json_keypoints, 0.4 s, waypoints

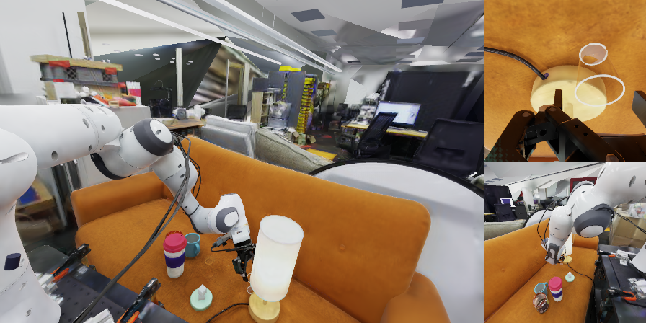R 547 -276 86, -17 -42 -89, 96 -27 -6, 72. Camera -56 -428 799, 88 33 -34, 38 -92 7
{"arm": {"points": [568.4, -226.0, 192.6, 503.4, -263.6, 88.4, 591.4, -288.2, 82.7]}}

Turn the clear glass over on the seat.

{"arm": {"points": [568.4, -233.4, 176.9, 504.4, -272.1, 72.4, 593.1, -296.5, 67.7]}}
